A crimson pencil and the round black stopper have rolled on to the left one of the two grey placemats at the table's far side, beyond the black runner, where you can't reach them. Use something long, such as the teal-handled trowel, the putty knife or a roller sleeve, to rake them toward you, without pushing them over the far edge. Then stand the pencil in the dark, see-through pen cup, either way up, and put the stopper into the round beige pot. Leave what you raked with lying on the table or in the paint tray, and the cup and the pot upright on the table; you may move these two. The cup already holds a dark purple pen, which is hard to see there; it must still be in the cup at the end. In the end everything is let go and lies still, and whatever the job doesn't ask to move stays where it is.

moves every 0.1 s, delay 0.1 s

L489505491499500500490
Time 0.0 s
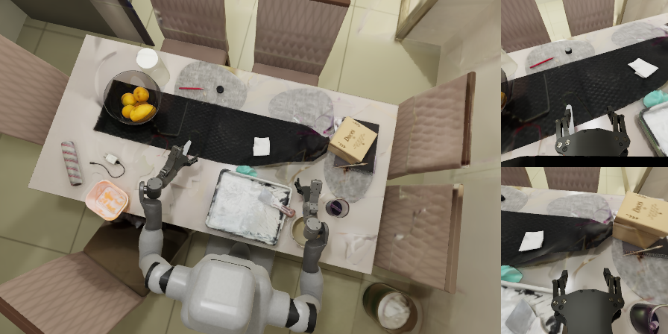C581 R567802285508559581600498492072e564790157 L433799318539557572587502451073e396789197

L478510482499501500490
L474512480499500501494
L473513479498500501500
L474512478
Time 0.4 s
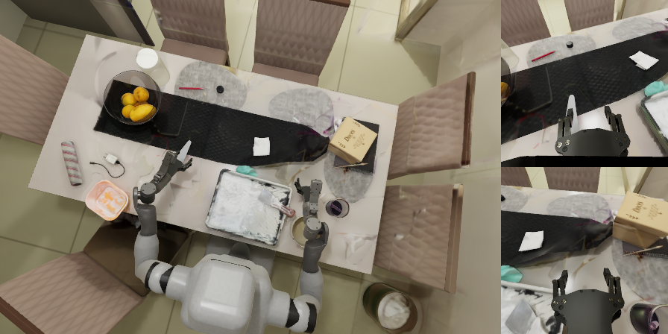C581 R567802285508559581600498492072e564790157 L425803312540558571587502450063e393788190

L473512479498500501500
L474513479
L473513479499501501500
L473513479
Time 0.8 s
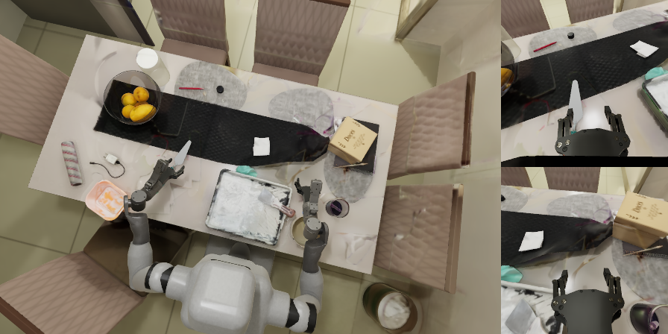C581 R567802285508559581600498492072e564790157 L414808302541559570586502448063e390783179

L473513479498500501500
L472514478497500501500
L473513479
L474514479498500500500
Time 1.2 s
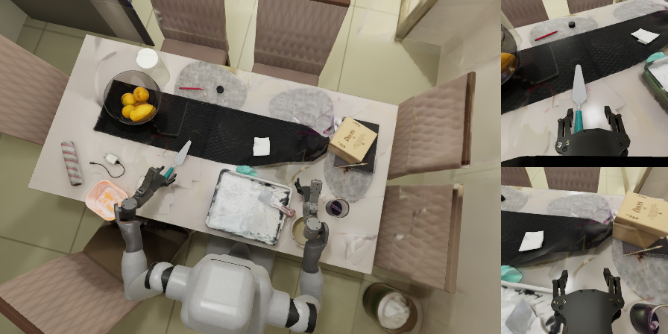C581 R567802285508559581600498492072e564790157 L404812295541561568585501448063e388780172

L475515478
L476514480498500501500
L485509487
L489509490
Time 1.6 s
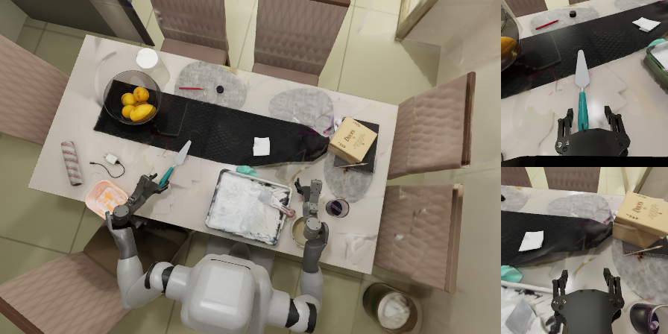C581 R567802285508559581600498492072e564790157 L395817288541563566585501447063e388777166

L489510490499500500500
L489511490
L491508492
L493506493499501500500
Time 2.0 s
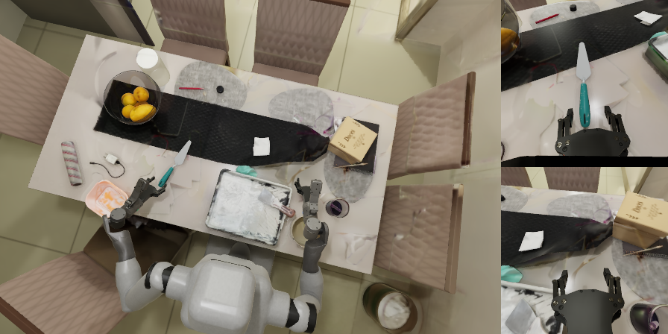C581 R567802285508559581600498492072e564790157 L392820284541563566585500447063e388775164

L494505494
L495505496
L495505496
L495505495
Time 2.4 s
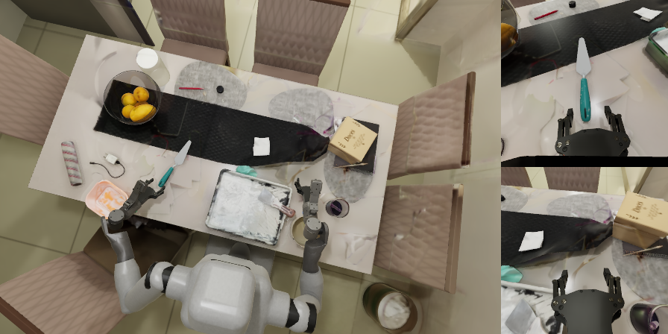C581 R567802285508559581600498492072e564790157 L389822282542564565584500446063e388775163

L496504495
L497503497
L499501499
hold
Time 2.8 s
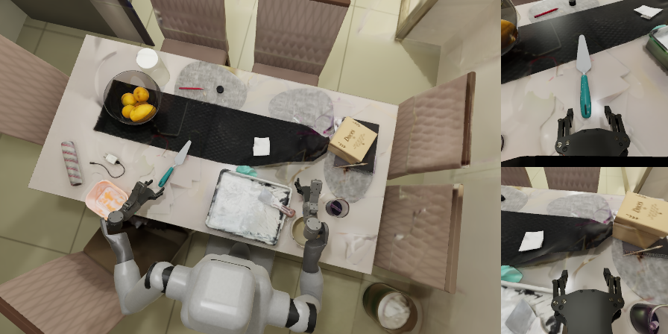C581 R567802285508559581600498492072e564790157 L388823281542564565584500446063e388775163

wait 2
L503511509499501500493
L507522519499502500493
L507517516500502500495
L505513509
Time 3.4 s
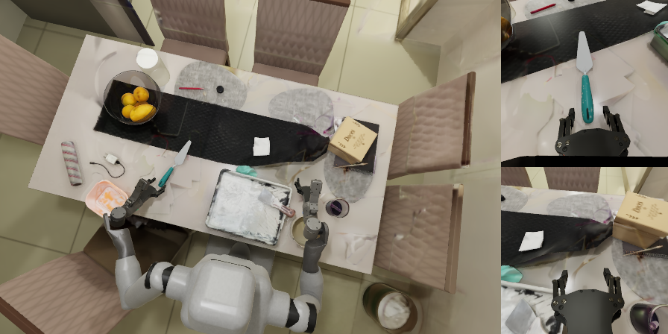C581 R567802285508559581600498492072e564790157 L390829285542564564583500445057e387776167

L503515506
L504517506
L503517506
L502510503
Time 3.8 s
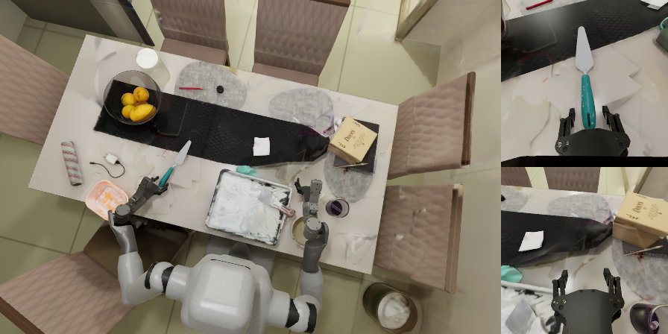C581 R567802285508559581600498492072e564790157 L391836288543564564583500444056e387778170

L501503501
L501500501500500500460
L501500501500500500460
L500500501500500500460
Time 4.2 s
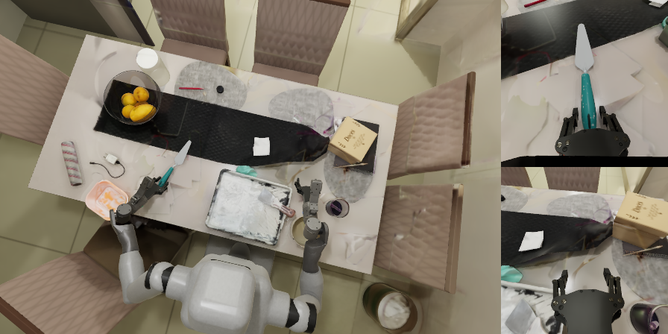C581 R567802285508559581600498492072e564790157 L391836288543564563583500444036e388779170

L500500500500500500472
L500500500500500500472
L500500500500500500472
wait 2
L502482503
L504465507
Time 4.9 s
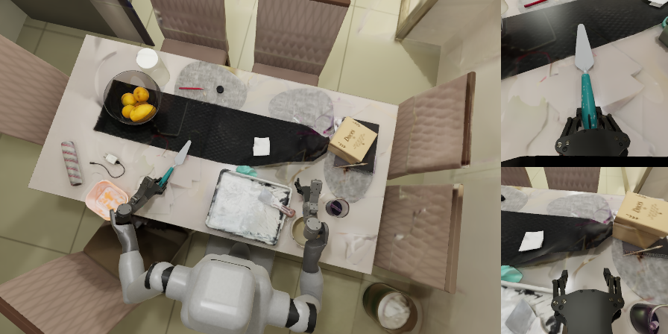C581 R567802285508559581600498492072e564790157 L392835288543565563583499445029e387778171

L505454510
L505455508
L503473505
L501490502
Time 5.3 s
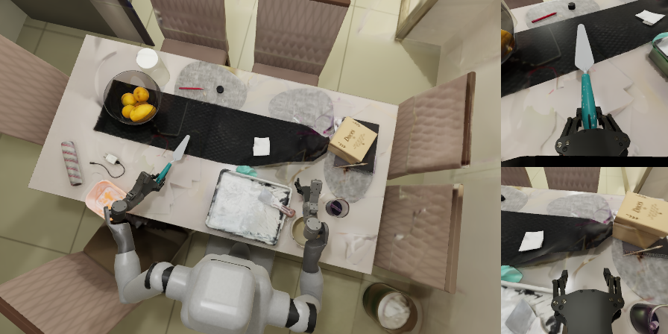C581 R567802285508559581600498492072e564790157 L393819291543564564583500444029e385777171

hold
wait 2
L506492511502503505490
L513485523503505511490
L515483526504506511490
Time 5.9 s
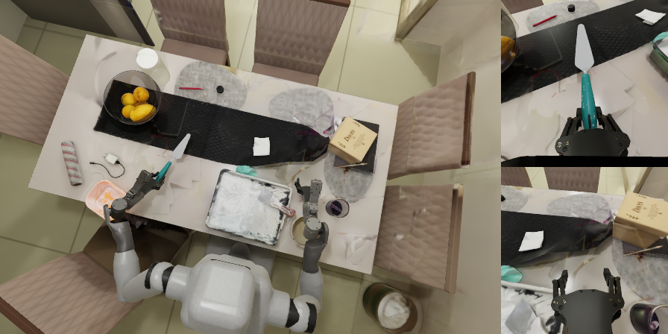C581 R567802285508559581600498492072e564790157 L395817295539567563581507442029e382776175

L516483526504507510490
L515484527504507512490
L515484525504506510490
L515484524504506510490
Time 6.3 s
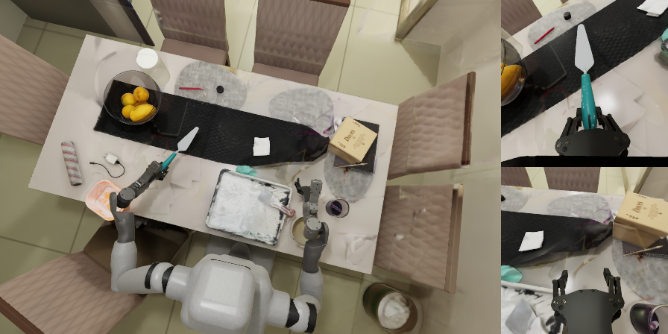C581 R567802285508559581600498492072e564790157 L401811305535569563574522436029e377773184

L515483527504507513490
L514484523503506511490
L515485523504506511490
L516484527504507513490
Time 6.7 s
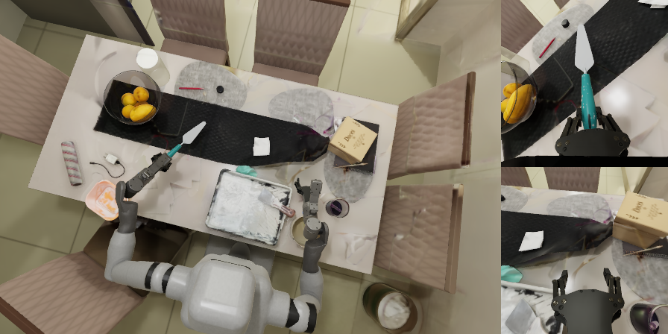C581 R567802285508559581600498492072e564790157 L406805315528571564563537432029e373769195

L513486522503506510490
L511486522504506510490
L514486526504507513490
L511486521503506510490
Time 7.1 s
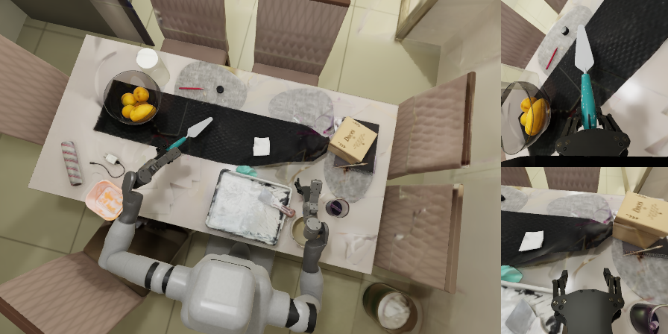C581 R567802285508559581600498492072e564790157 L412800324522573565549549428029e370764207

L511486521504506511490
L514485526505507514490
L512487519503505510490
L511487520503505510490
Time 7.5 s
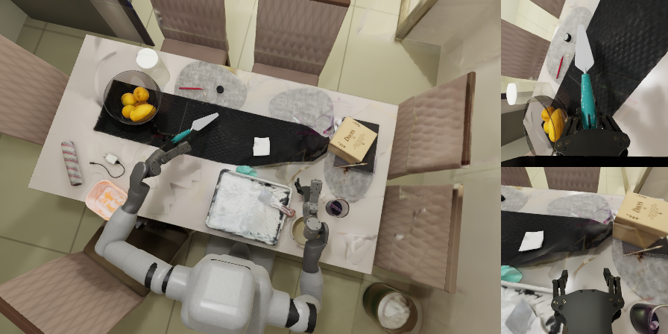C581 R567802285508559581600498492072e564790157 L417795332517572567534559427029e370759219

L514486526504507514490
L512487519504506509490
L514487518504506509490
L514487524504507514490
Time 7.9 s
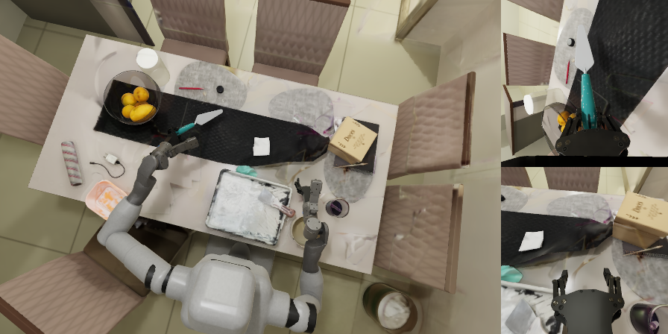C581 R567802285508559581600498492072e564790157 L420790341509571569517567428029e374756228

L520483527505509515490
L519483527505509516490
L518484526505509516490
L519485525505509515490
